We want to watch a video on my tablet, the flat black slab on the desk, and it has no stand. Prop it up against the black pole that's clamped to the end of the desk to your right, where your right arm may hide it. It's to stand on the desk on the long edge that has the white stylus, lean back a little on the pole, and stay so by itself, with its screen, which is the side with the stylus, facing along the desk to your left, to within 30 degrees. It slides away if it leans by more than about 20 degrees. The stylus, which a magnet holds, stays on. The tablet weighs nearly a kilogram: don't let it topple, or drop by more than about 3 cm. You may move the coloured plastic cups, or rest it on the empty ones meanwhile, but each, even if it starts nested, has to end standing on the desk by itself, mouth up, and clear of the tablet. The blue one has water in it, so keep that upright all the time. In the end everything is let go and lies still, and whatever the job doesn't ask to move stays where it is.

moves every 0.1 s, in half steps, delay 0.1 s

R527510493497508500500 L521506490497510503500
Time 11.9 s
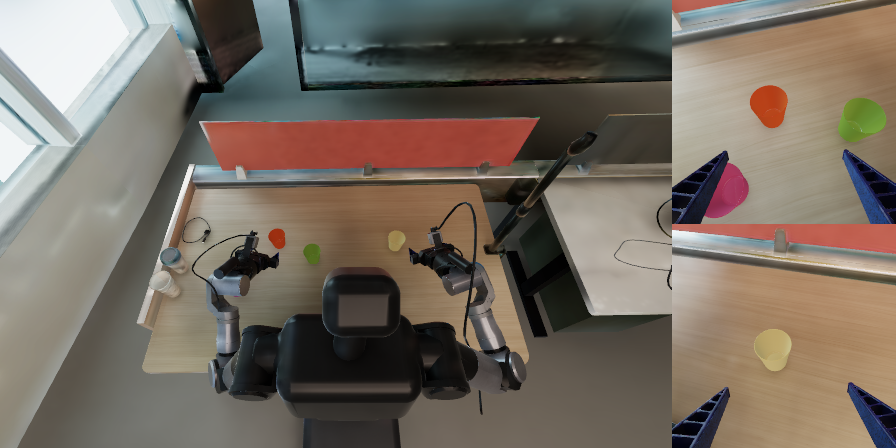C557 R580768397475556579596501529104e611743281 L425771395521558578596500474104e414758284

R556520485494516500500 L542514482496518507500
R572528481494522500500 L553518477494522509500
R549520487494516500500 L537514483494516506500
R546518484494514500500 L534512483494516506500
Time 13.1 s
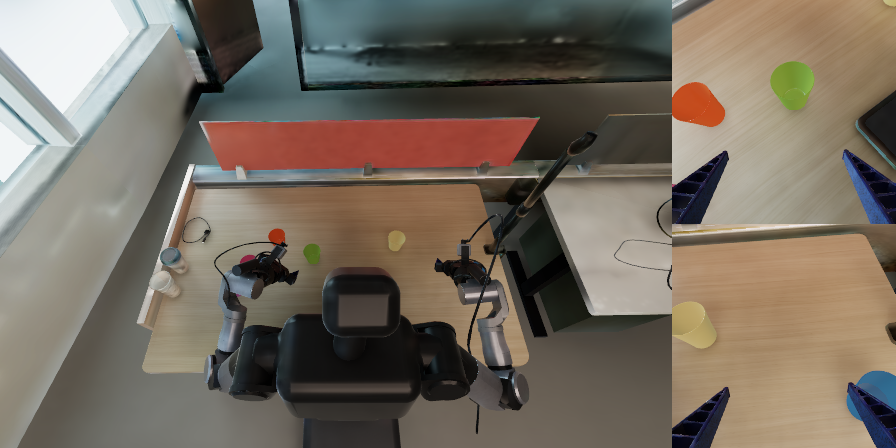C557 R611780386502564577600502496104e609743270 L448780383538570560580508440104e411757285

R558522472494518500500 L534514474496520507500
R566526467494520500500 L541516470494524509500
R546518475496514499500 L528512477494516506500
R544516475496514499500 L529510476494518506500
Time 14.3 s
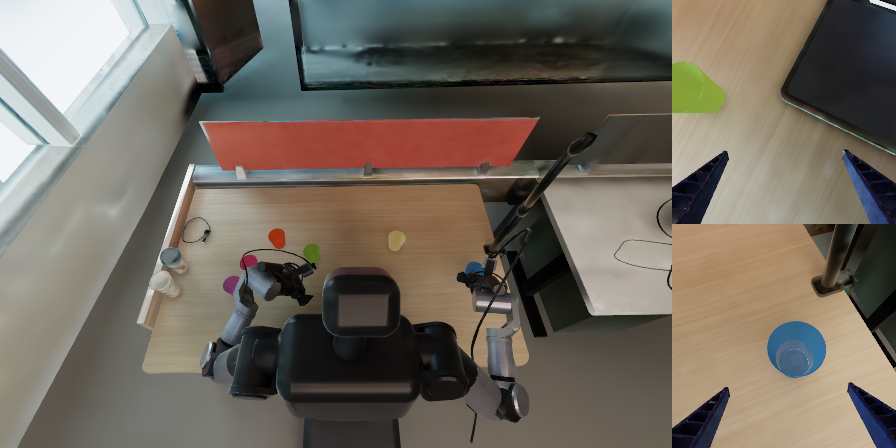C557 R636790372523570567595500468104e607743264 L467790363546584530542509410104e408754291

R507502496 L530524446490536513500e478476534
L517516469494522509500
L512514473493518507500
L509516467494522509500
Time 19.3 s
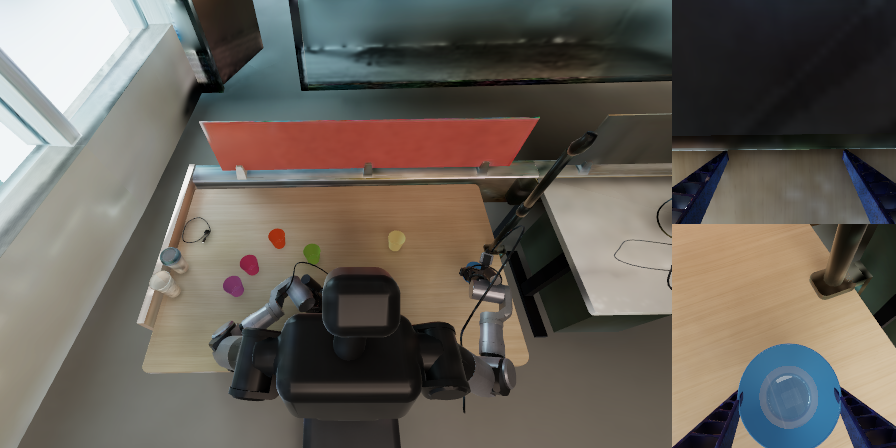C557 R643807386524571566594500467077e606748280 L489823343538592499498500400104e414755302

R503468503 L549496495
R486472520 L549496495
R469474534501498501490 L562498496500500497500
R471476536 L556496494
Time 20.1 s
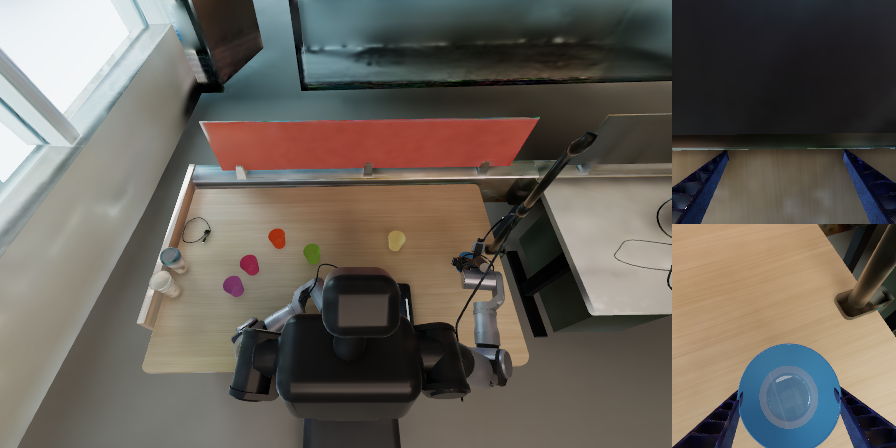C557 R634800396522571567595500468077e605748287 L511822341542591499498500400104e430761306

R454500550 L541498498
R454498550501496501490 L542496497500500497500
R457498547500496500490 L499480501
R458498549500496500490 L459462505
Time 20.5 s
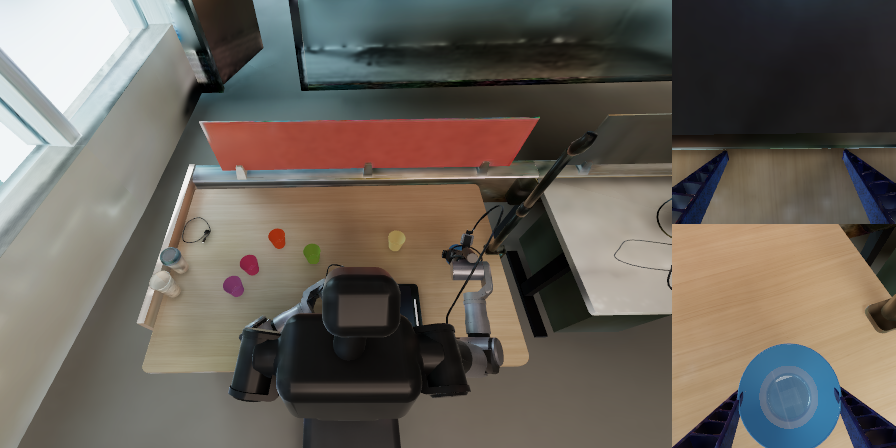C557 R626800405521571567596500471077e602750295 L518822340543590499497500400104e434761308

R453498552 L441456509
R457500550500496500490 L442460511
R454500550 L437466514501496499500
R455498549501496499490 L437468516
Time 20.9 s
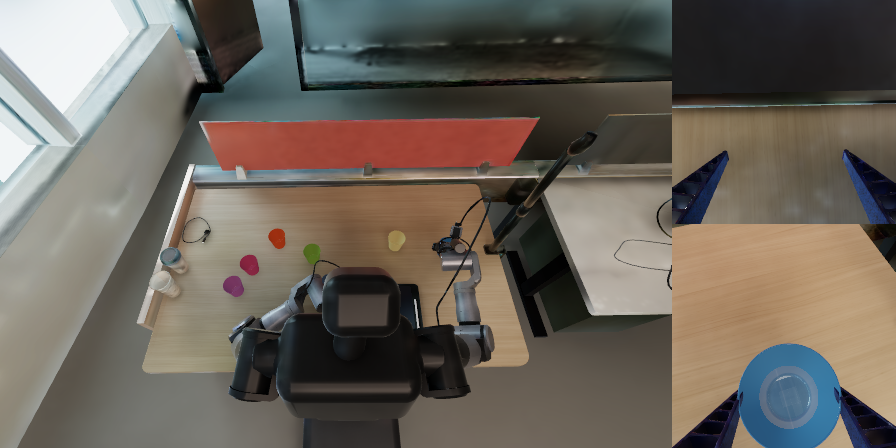C557 R617801415519571568596500473077e598750304 L507814342544590499498500400104e426759307

R454498550 L437468514500496497500
R455498552501496501490 L435468515
R453498552 L435470515
R457500547500496500490 L437468516501496499500
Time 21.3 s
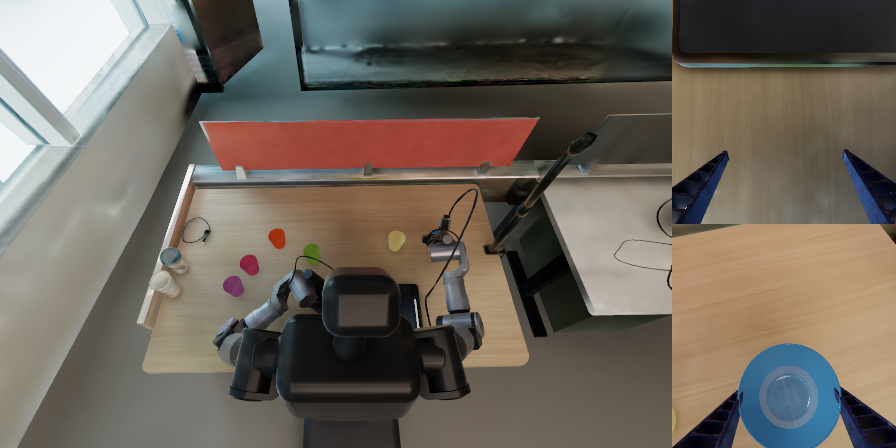C557 R607801424517571568597500476077e593749313 L495808344545589499500500400104e415755305

R455502549 L435468515
R461502546501496501490 L439472514501496499500
R475500529 L462482510
R486508517 L469486509
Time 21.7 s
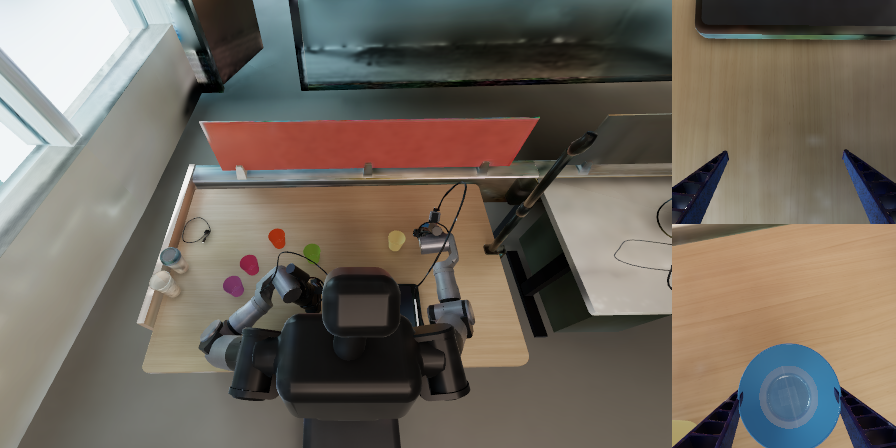C557 R599802433515571569598500478077e588747322 L483802346546589501502500400104e406750302

R486514517 L470484507500498500500
R485514516 L468484510
R492510514 L475488506
R492508511501498499490 L479490505
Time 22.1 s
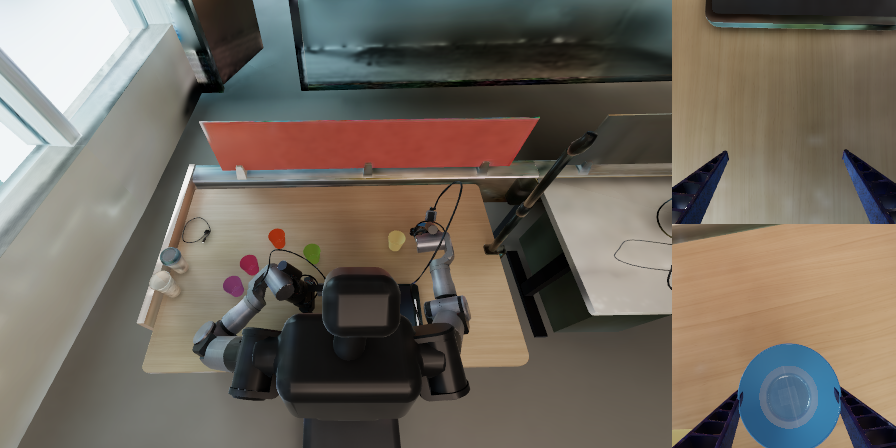C557 R597805436515571569598500479077e585747324 L477800348546589501503500400104e403747301

R493506510 L483492503500498500500
R494504509 L483492503
R496502507 L486492503
R494502509 L487492504
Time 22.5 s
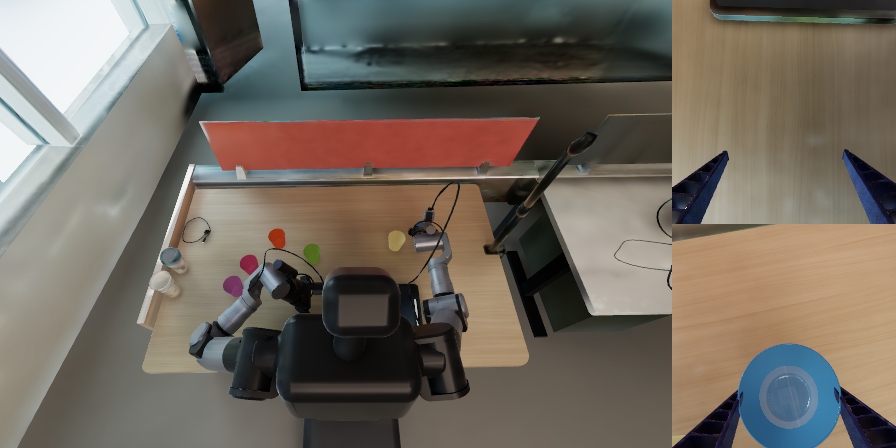C557 R596807437514571569598500480077e584746326 L474798348546589502504500400104e401745300

R494502509 L489494503
R496500507 L489496503
R499500504 L493496502
L496498501
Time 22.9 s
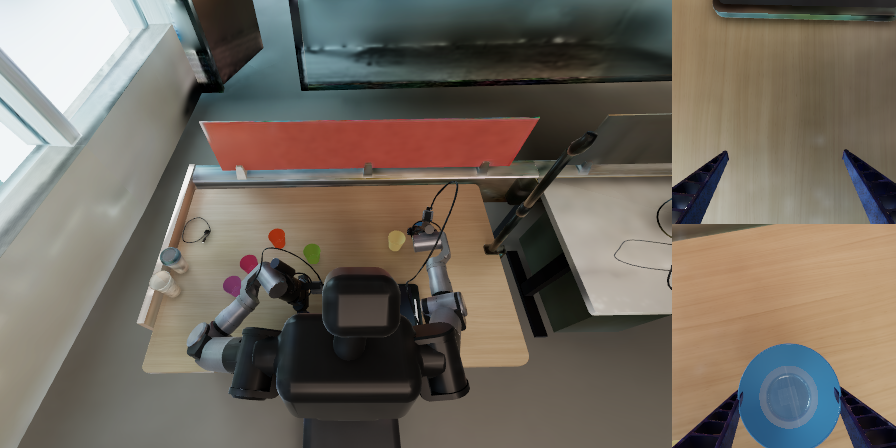C557 R595807438514571569598500480077e583746327 L473797349546589502503500400104e400745300

hold
hold
R499498501500500500528
R499498501500500500528
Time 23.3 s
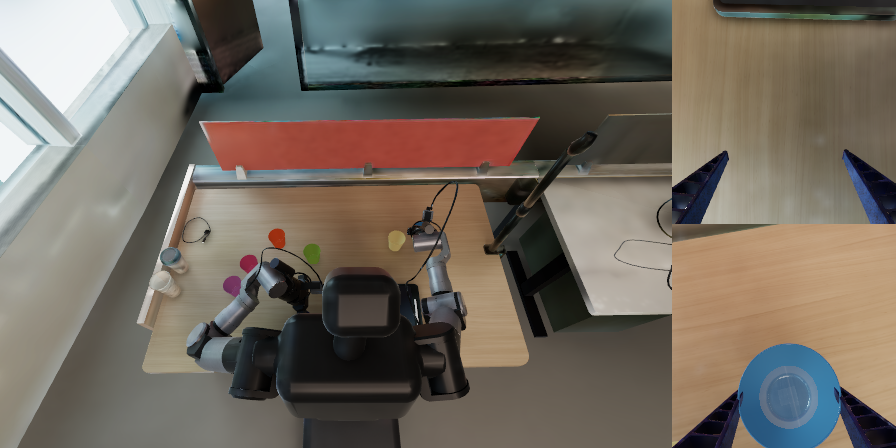C557 R595807438514571569598500480080e583746327 L472797349546589502504500400104e400744300

R499500501500500500520
hold
hold
hold
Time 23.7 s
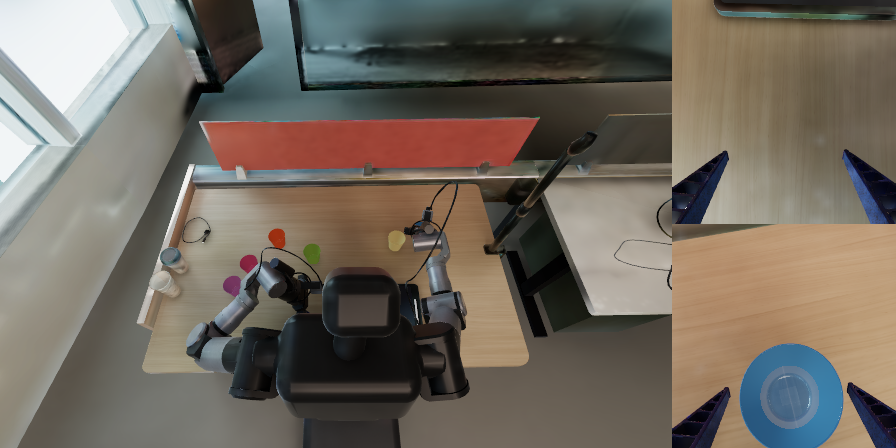C557 R595807439514571569598500480103e583746327 L472797349546589502504500400104e400744300

hold
R498454490499502501500
R494408480
R485422463497510509500
R477470441492518514500
R479496444490518513500
